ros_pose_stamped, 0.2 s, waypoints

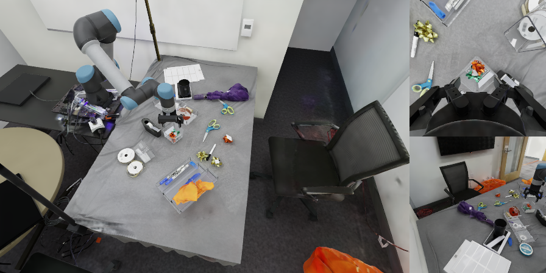R 621 -194 120, -1 1 -100, -98 -21 1, 85. Camera 978 -942 1078, -12 59 -80, 98 21 0
pose: {position: {x: 0.6210, y: -0.1943, z: 0.1202}, orientation: {x: 0.778, y: -0.629, z: -0.007, w: 0.001}}
gripper: {position: 0.0848}

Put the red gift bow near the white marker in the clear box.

pose: {position: {x: 0.6214, y: -0.1945, z: 0.1257}, orientation: {x: 0.778, y: -0.629, z: -0.003, w: 0.000}}
gripper: {position: 0.0850}
